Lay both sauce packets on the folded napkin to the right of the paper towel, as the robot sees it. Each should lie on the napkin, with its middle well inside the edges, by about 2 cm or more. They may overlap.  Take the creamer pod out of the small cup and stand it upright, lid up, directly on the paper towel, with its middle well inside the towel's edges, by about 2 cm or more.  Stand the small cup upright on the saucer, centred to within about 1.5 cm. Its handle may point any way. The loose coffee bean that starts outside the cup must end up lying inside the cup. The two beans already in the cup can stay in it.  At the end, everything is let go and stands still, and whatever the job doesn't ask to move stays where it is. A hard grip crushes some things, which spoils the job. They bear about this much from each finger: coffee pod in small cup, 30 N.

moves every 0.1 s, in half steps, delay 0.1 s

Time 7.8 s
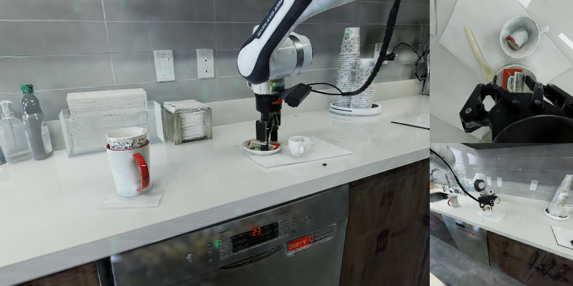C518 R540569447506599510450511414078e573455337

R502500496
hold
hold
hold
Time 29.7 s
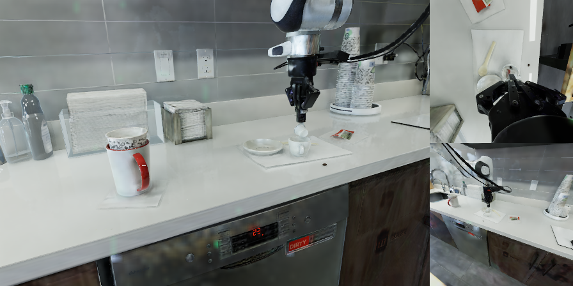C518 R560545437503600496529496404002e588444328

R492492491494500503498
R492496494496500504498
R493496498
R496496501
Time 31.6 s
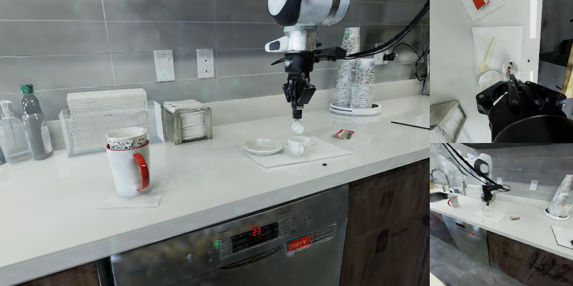C518 R555544437501600498524498403002e587443327

R445492437539538482498
R450488431541538482498
R456486431543540484498
R459488434543540484498
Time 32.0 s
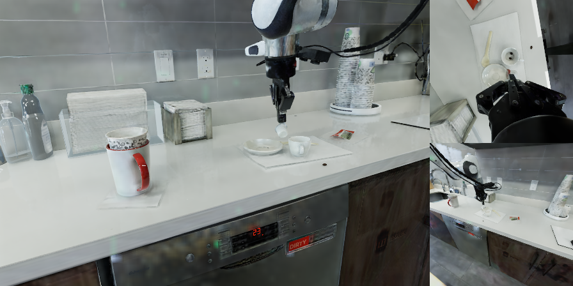C518 R544544432509599514508513401002e583439320

R467496443543540487498
R476504451543540487498
R488508464544540488498
R499510476544540488498
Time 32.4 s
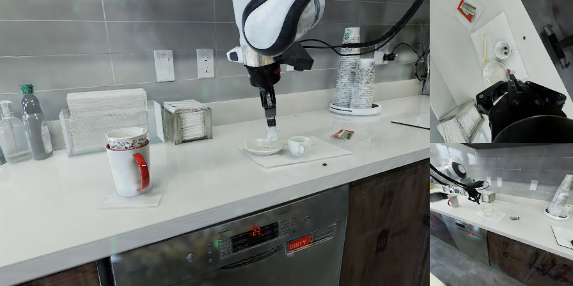C518 R536545425522593530491532406002e580436313

R506510483544538491498
R507510487543538490498
R510514490541538488498
R509516492543538487498
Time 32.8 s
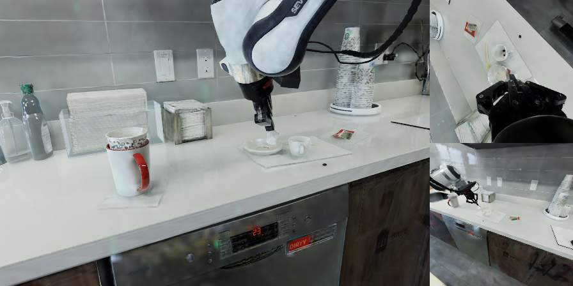C518 R536547423534584542476551417002e577436313

R507522496543538487498
R507522502543538487498
R504522507544538488498
R503522511544536488498
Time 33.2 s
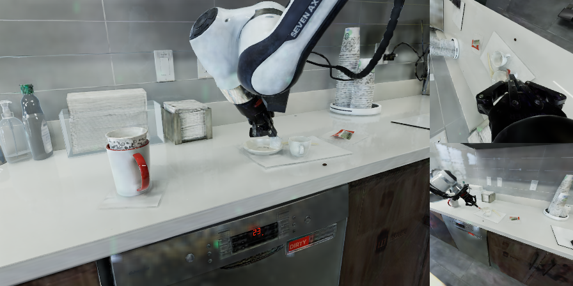C518 R537551421549573549466567434002e572439315

R501522516544536488498
R501522516546536487498
R498522516538530488498
R495522515533522491498
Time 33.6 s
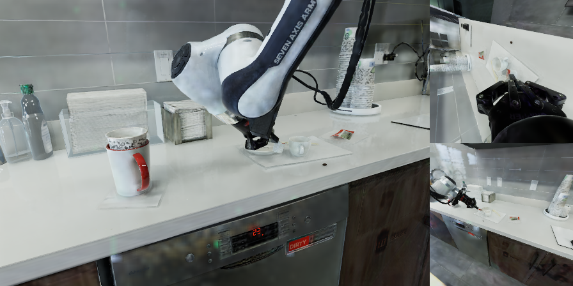C518 R538555421562560550460580455002e566444320

R494518517526514492498
R497508517520508495498
R498504516516504496498
R498502513511500497498
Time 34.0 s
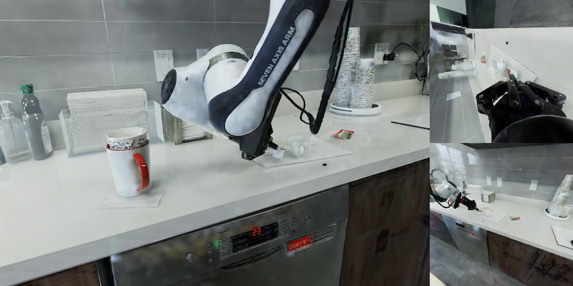C518 R538559422568554549459584465002e560449324

R498502510510500496498
R497502508509498497498
R496504507509498497498
R496500507509498497498
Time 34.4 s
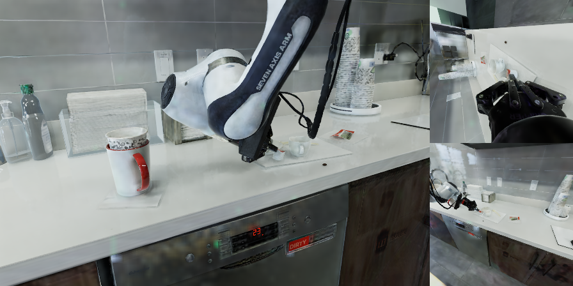C518 R538561422569553549459584466002e560451325

R497498506509498497498
R497498506509498497498
R497498506509498497498
R497498506509498497498
R497498506509498497498
R496498504507498499498
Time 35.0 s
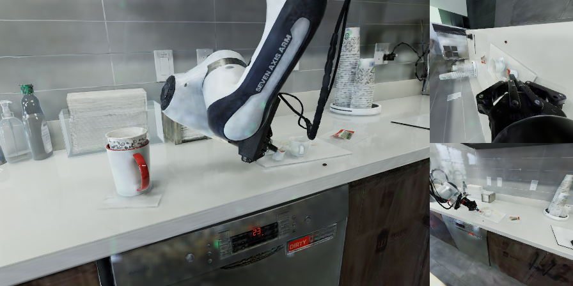C518 R538561423569552550459585467002e559451325

R497498503
hold
hold
hold
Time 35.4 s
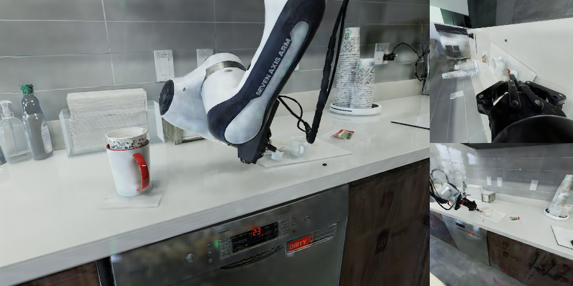C518 R538561423569551551460586469002e558451325

R503498500500500500514
R501498499500500500510
R501498499500500500508
hold
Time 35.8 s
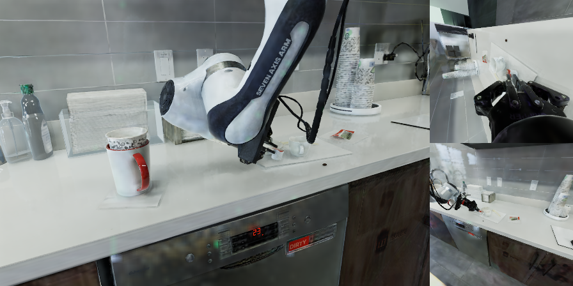C518 R538561423569551551460586469013e558451325

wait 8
R500504497
R500510497
R497514497
R494520494
R494520494
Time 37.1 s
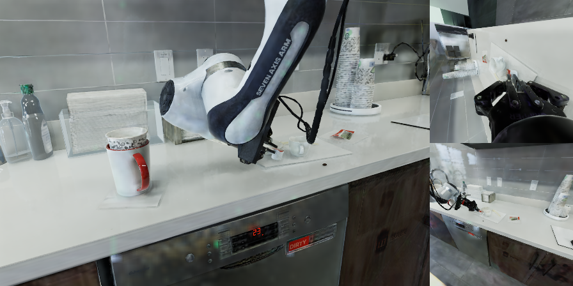C518 R538561423569551551460586470012e558451325

R494520494
R494520494
R494518497
R494518497
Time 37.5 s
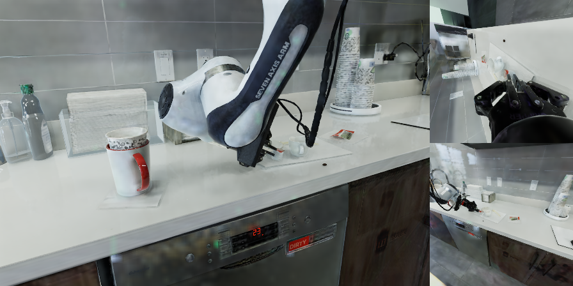C518 R537563422569551552460586470012e558452325

R496516498
R497514500
R497512500
R497510500
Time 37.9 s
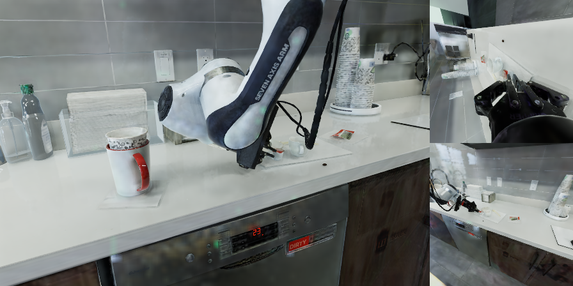C518 R537564422569551552460586470012e557452325

R496510501
R496506501
R496504501
R497502503
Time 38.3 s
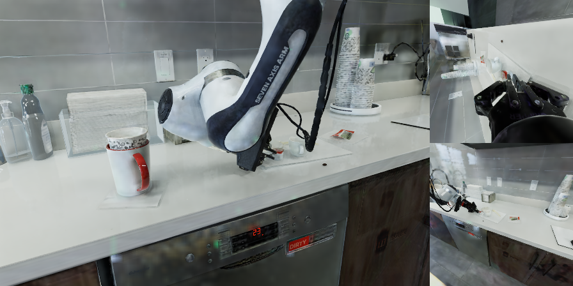C518 R537565422569550552460586469012e557453326

R497500503
R497500503
hold
hold
hold
